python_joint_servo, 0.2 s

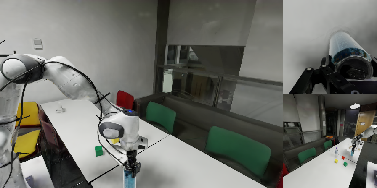R joints -10 18 -23 -127 12 143 -42, 459 -304 131, 0 1 -100, -1 100 1, 66. Camera 94 -772 751, 64 70 -31, 74 -67 3
arm.servo_j([-0.177, 0.313, -0.402, -2.215, 0.216, 2.495, -0.726])
arm.gripper.move(0.066)

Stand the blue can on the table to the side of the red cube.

arm.servo_j([-0.166, 0.272, -0.418, -2.211, 0.184, 2.454, -0.704])
arm.gripper.move(0.065)
